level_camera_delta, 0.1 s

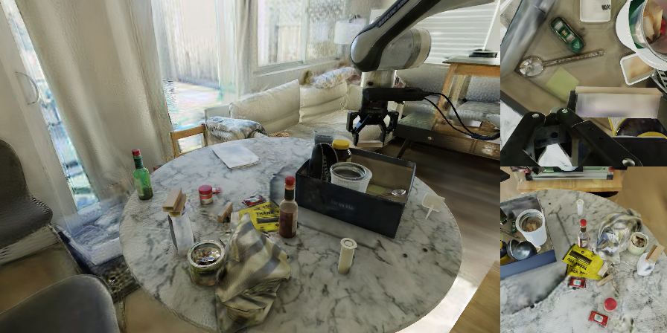R 355 337 795, 0 100 -10, -100 0 2, 75. Camera 526, -1 46 89, 100 2 0

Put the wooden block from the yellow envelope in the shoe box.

R514507507500496500459
